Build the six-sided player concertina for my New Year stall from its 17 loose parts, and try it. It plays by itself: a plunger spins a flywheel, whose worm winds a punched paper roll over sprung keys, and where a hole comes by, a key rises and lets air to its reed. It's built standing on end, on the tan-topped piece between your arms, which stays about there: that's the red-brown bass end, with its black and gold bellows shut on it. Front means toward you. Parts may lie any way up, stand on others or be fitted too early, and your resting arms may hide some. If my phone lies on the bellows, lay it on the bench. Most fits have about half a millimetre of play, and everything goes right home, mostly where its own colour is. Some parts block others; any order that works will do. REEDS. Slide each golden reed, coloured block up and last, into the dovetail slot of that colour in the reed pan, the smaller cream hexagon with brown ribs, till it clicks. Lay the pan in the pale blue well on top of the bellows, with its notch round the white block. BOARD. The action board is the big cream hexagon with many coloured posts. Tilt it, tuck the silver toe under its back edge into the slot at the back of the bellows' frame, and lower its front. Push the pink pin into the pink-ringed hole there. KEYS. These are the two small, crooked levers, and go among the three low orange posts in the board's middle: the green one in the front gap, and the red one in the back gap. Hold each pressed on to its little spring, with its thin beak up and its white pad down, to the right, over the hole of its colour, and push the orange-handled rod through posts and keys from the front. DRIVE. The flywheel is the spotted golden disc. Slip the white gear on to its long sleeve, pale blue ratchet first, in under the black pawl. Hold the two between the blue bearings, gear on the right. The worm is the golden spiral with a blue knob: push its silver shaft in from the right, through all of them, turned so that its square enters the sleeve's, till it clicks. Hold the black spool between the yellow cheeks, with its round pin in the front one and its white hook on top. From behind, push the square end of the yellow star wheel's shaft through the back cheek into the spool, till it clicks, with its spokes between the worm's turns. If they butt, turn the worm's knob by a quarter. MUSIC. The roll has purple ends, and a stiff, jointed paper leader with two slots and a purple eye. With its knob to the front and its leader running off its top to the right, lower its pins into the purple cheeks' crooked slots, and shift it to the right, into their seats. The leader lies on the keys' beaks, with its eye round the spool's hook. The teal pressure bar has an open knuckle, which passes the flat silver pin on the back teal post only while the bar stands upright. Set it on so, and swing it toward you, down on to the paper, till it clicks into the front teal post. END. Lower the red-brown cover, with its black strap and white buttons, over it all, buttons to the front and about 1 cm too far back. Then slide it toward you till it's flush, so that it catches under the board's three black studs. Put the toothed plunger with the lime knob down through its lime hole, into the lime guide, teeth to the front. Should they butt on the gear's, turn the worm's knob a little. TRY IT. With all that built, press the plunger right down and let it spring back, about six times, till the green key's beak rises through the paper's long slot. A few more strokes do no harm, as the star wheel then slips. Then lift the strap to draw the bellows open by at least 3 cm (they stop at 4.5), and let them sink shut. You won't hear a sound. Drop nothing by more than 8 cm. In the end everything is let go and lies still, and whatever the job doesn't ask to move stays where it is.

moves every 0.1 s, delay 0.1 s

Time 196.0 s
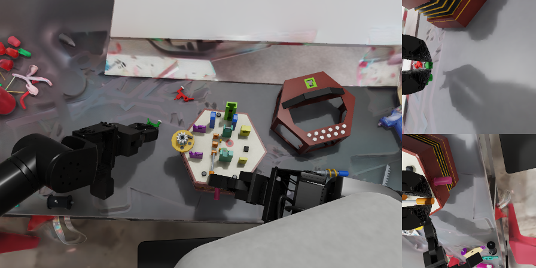C572 R505692287440576526424436510011e626622252 L469718326541580544410527535010e400619241

L497493490486489498492
L497494488485489498492
L496494489486489497492
L496495490486489497492
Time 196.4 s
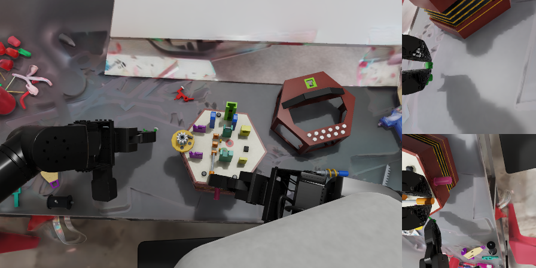C572 R505692287440576526424436510011e626622252 L468716320539587531408537510010e400617242

L495497488485489498492
L495497489485489498492
L497497489486489497492
L496498489486488497491
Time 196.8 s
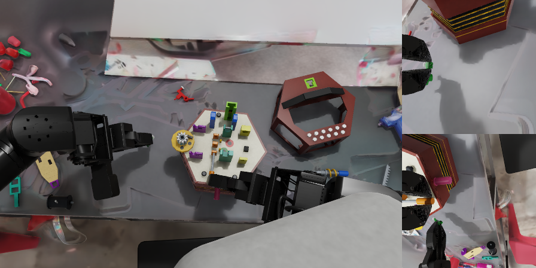C572 R505692287440576526424436510011e626622252 L466715315538590520409541489010e400617243

L496499487485488498491
L496500486485489498491
L497500486485489497491
L496500486485489497491
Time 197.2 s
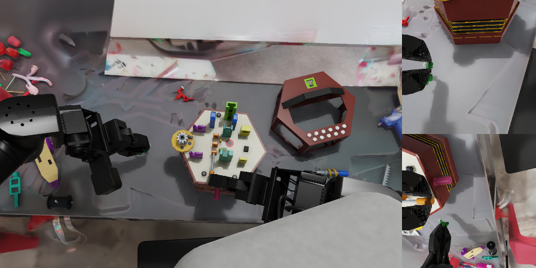C572 R505692287440576526424436510011e626622252 L464714310540591507415540465010e401617243

L495500486485489497491
L496500486485489497491
L496501486485489498491
L496502486485489498491
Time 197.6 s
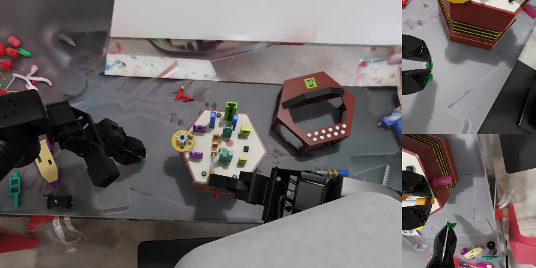C572 R505692287440576526424436510011e626622252 L462714304545589493426533441010e401618243

L496502485484489498491
L496502484484489498491
L497502484485488497491
L496502484485488497491
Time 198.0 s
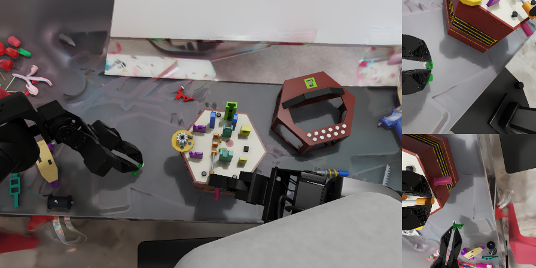C572 R505692287440576526424436510011e626622252 L461713299551585483437523426010e402620243

L494503484484489498491
L495502486485490498491
L498502490491494499491
L500506494496497499491
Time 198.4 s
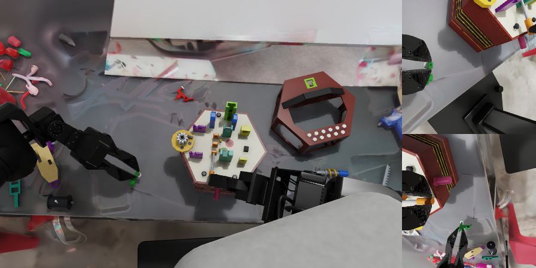C572 R505692287440576526424436510011e626622252 L459714294557578475450509414010e402621241

L501507497
L501508497498499500491
L502506497
L502506497
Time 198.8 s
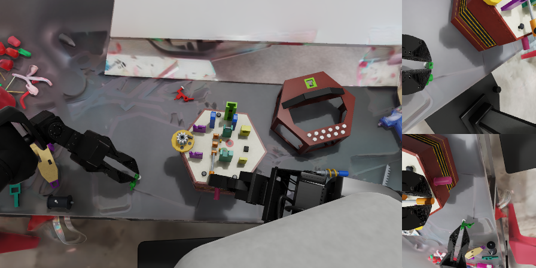C572 R505692287440576526424436510011e626622252 L459716293558577475452507412010e403622242

L501507497499500499491
L501507497
L501506497498500500491
L502503498
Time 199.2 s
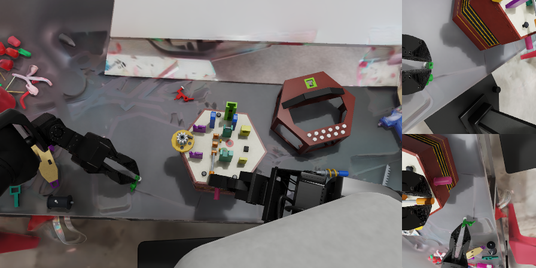C572 R505692287440576526424436510011e626622252 L459718293559577474453506412010e404624242

L502501499
hold
hold
L502499499
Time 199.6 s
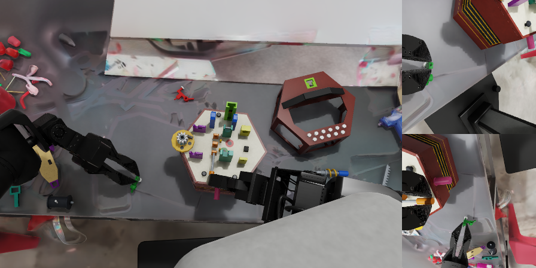C572 R505692287440576526424436510011e626622252 L459719292558577473453505412010e405624242

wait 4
L500502500
L500504500
L499505500
L499506499
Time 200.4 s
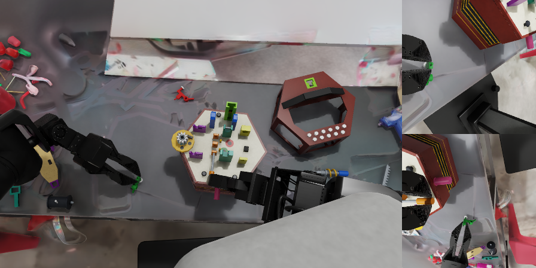C572 R505692287440576526424436510011e626622252 L459720292559576473453505412010e405625243

L498507499
L498506499
L498504499
L499503498
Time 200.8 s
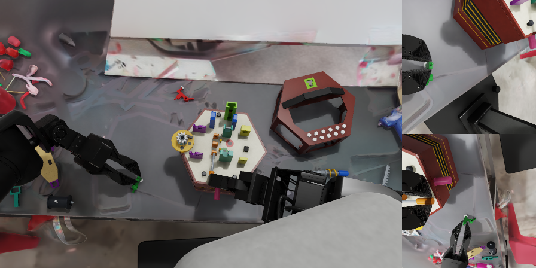C572 R505692287440576526424436510011e626622252 L459721292559576473453505412010e406625243

L499502498
L499502498
hold
hold
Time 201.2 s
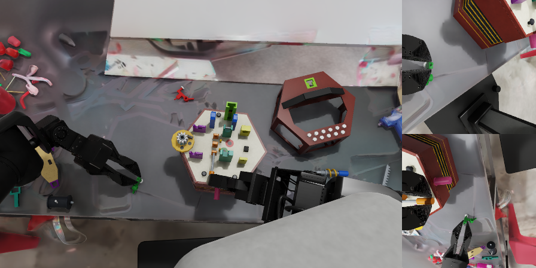C572 R505692287440576526424436510011e626622252 L459721292559576473453505412010e406625243

L499501500501500499514
L499500500501500499513
L499501500500500500511
L500500501500500500505
hold
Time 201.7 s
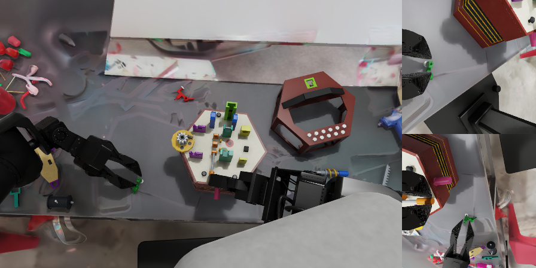C572 R505692287440576526424436510011e626622252 L459722292559576473453506412021e406625243

hold
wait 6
L500497500504499507500
L500495500508499513500
L503490497509500515500
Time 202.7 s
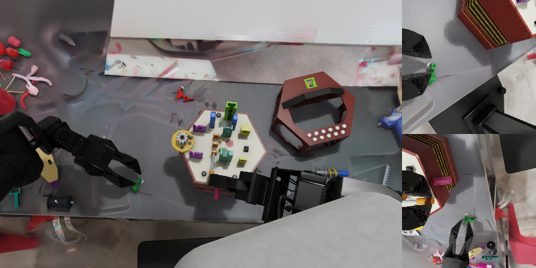C572 R505692287440576526424436510011e626622252 L458722293554581477454506411022e404623241

L503491495509500515500
L504491494509501515500
L504493493508500515500
L505496494508500514500
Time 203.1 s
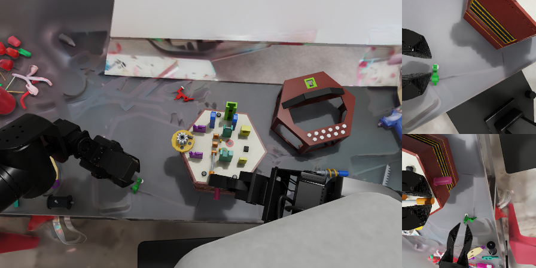C572 R505692287440576526424436510011e626622252 L458719294533594489454506411022e397617236

L506500493508500514500
L506505493504500508500
L508506492
L501507496
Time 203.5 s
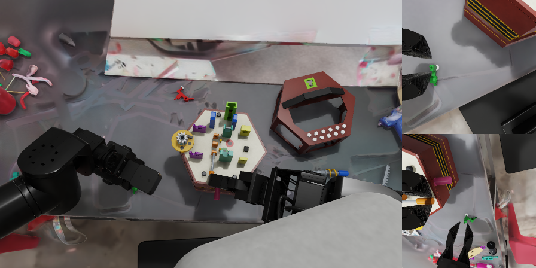C572 R505692287440576526424436510011e626622252 L459719293518598497453506412022e397618235

L500507497
L501508496
L501508497
L501506497
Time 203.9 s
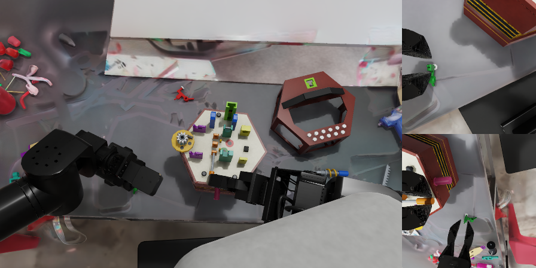C572 R505692287440576526424436510011e626622252 L460721293518598497454506412022e398619235

L500503497499500500478
L500502497499500500478
L500502497499500500486
L500501497499500500491
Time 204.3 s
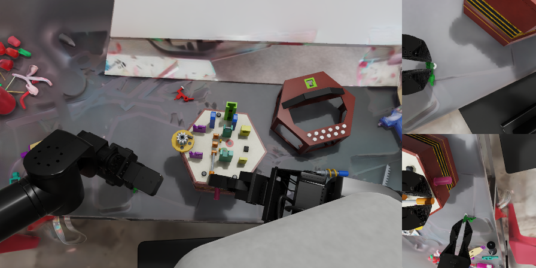C572 R505692287440576526424436510011e626622252 L460722293518598497454506412011e398619235

L500501497499500500491
L500501497499500500491
L500501497
L500501498
L500501498
L500501498
L500501498
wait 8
L501487500500502500491
L503473502
L512459516501510499491
L520452527502517499491
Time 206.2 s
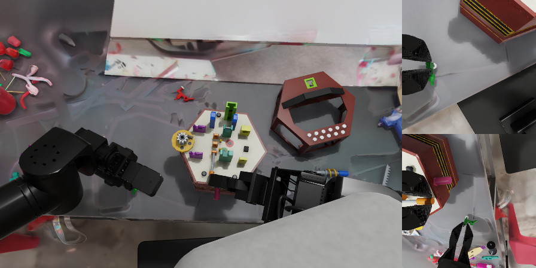C572 R505692287440576526424436510011e626622252 L461716291517598494450503414011e398618236

L524449534503519499491
L524450533503519499491
L524450533502519499491
L524450533502518499491
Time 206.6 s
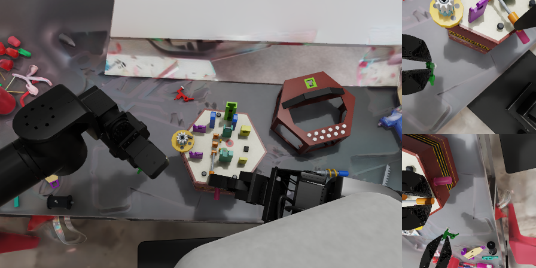C572 R505692287440576526424436510011e626622252 L469697301516598489428504431011e401615246

L524451533502518498491
L525451531502519498491
L528452530502518499491
L532453528502518499491e532475539
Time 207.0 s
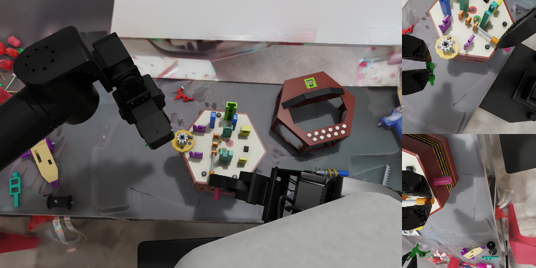C572 R505692287440576526424436510011e626622252 L478679312513598485412505453011e410612260

L536470516502517499491e529477533
L534486505502515501491
L532497496501513500491
L530504491501512499491
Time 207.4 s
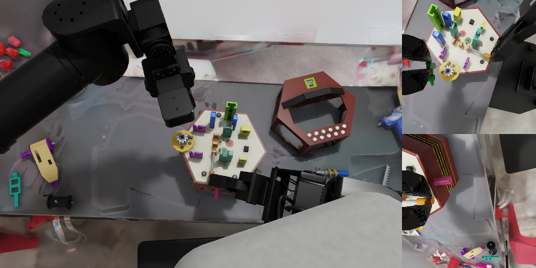C572 R505692287440576526424436510011e626622252 L491669317511598484403506475011e421606272

L528511487500512500491e518491512
L529516484500513500491e519490512
L516509491501508501491
L515510490501507501491
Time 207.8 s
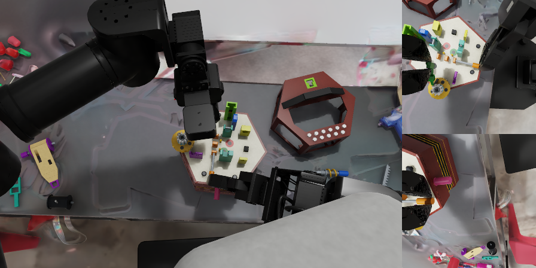C572 R505692287440576526424436510011e626622252 L503673312509598482401507491011e429605277

L518512490501509500491
L520513487500510499491e517497507
L515511490500507500491e513495506
L509507494501506501491
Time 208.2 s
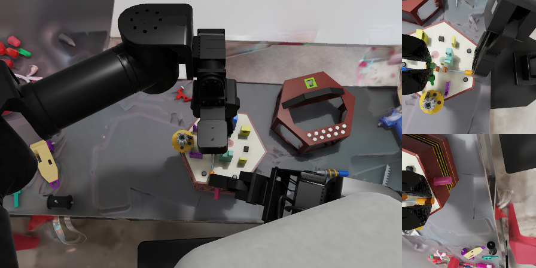C572 R505692287440576526424436510011e626622252 L510678307507598482400508502011e434605278

L508507496501504500491
L505508499
L504508499500502500491
L503507499
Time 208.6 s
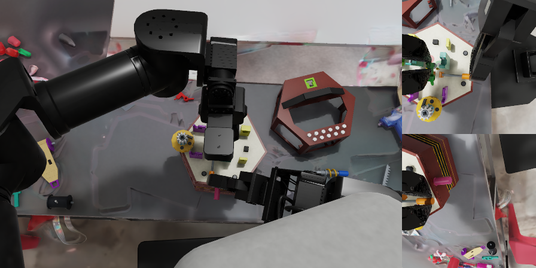C572 R505692287440576526424436510011e626622252 L513681306506598482401507507010e437605280

L502506500
L502506499e502496502
L502505499501501500491e502495502
L501504500
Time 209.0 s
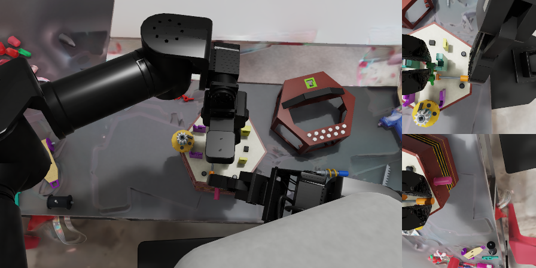C572 R505692287440576526424436510011e626622252 L513684305506598481401507509010e438605280

L502503500501502500491
L502501501
hold
hold
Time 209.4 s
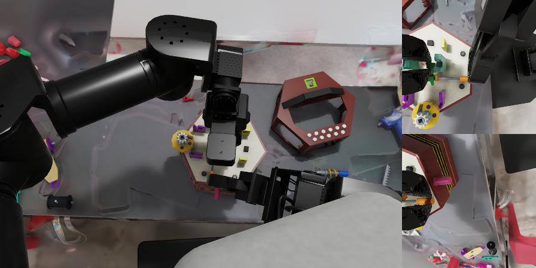C572 R505692287440576526424436510011e626622252 L514685304505598482401507510010e439605280

hold
hold
L500501502501499499491
L500502502502499499491
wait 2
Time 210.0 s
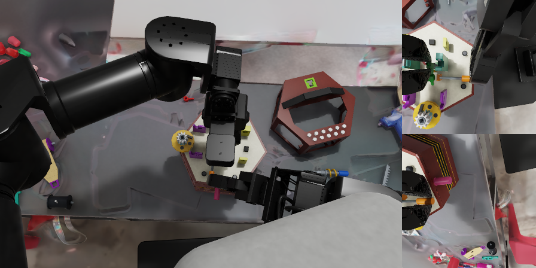C572 R505692287440576526424436510011e626622252 L514686305505598483401507510010e438605280

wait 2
L500500501
L500501501
L500503501
L500504500
L500504500
